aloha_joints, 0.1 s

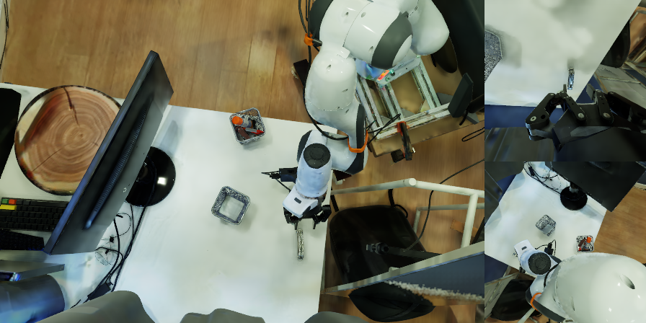R joints 12 35 26 -136 -23 191 -19, 403 432 98, 14 46 -88, -96 29 0, 52. Camera 602 420 1529, -6 -17 -98, -94 33 0
[0.207, 0.606, 0.448, -2.366, -0.396, 3.331, -0.324, 0.59]

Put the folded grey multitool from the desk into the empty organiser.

[0.199, 0.640, 0.454, -2.326, -0.398, 3.310, -0.338, 0.59]
